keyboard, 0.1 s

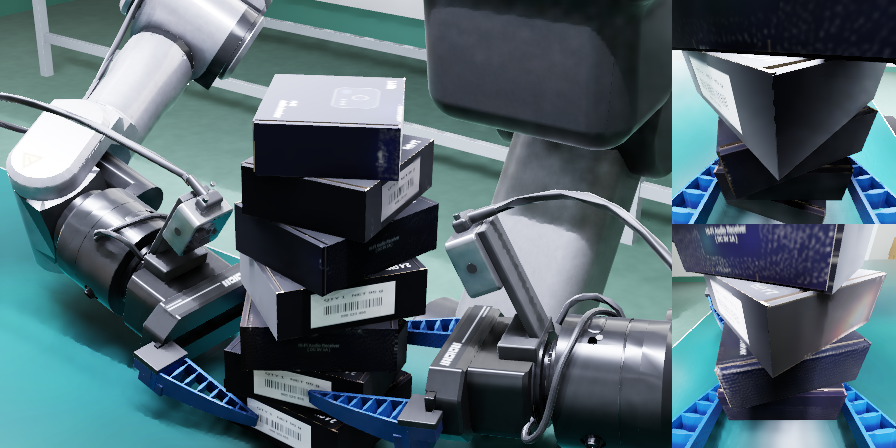R -36 448 680, 76 27 -59, -61 0 -79, 92. L 14 413 651, -91 14 38, 39 0 92, 92. Camera 465, 0 42 91, 100 -1 0

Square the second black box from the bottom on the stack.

R> x11 L> s1 e4 x11
